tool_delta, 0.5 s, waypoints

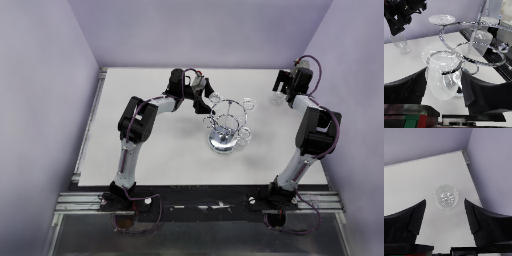R 482 805 730, 20 43 88, 98 0 -22, 86. L 122 770 577, 95 1 -33, -33 -1 -95, 67. Camera 957, 2 86 51, 100 -3 0

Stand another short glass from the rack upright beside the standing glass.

R500500500500500500501 L520484467506500501487
